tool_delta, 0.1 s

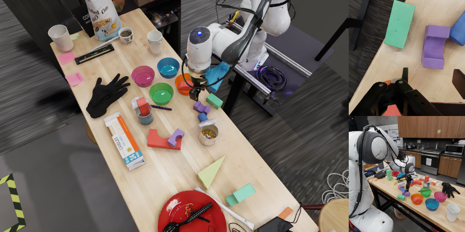R 108 866 560, 8 100 -4, -49 1 -87, 63. Camera 962, -1 89 46, 100 1 0

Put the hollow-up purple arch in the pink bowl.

R509509505500492506499
